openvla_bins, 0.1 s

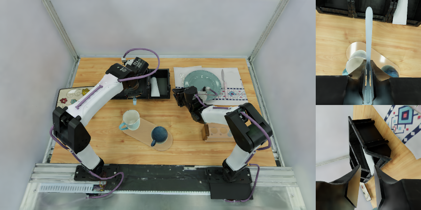R 95 -67 1014, -20 -51 84, 22 81 55, 25. L -108 -52 891, -5 1 100, 99 -13 5, 8. Camera 947, -1 -51 -86

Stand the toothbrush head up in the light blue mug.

119 135 127 133 123 128 76 126 137 122 122 130 130 0
